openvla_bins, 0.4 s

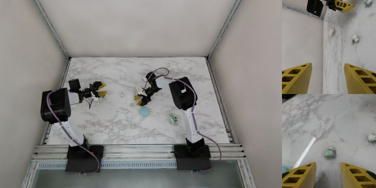R -30 53 1040, -76 57 30, -40 -79 47, 40. L -232 -35 1003, 88 -25 41, -6 78 62, 52. Camera 951, 1 -51 -86

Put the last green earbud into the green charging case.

127 128 128 127 127 128 111 128 128 128 128 128 128 139
